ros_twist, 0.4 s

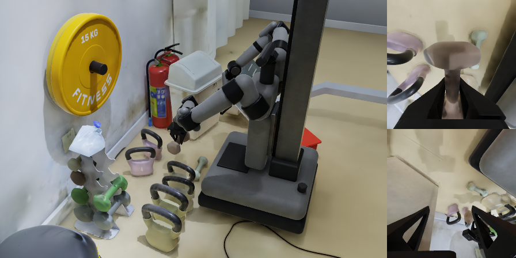R 268 -282 272, 23 13 -96, -49 87 0, 89. L 403 -25 185, -1 3 -100, -100 -1 1, 27. Camera -276 1480 1393, 31 -77 -56, -93 -37 0

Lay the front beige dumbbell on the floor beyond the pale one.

right_twist: {linear: {x: 0.000, y: 0.000, z: 0.000}, angular: {x: 0.00, y: 0.00, z: 0.00}}
right_gripper: {position: 0.090}
left_twist: {linear: {x: -0.014, y: -0.015, z: -0.113}, angular: {x: -0.01, y: 0.01, z: -0.02}}
left_gripper: {position: 0.000}
